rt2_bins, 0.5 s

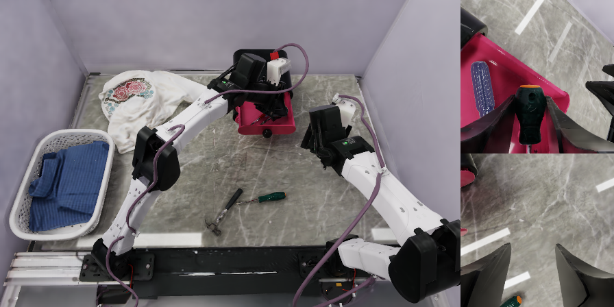R 318 -279 164, 70 -31 -64, -41 -91 0, 55. L 425 -170 185, 24 -84 -48, -79 -46 41, 35. Camera -124 9 860, 50 -3 -86, -2 -100 2

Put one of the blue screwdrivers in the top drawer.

0 128 128 128 128 128 128 84 125 128 119 128 129 129 255
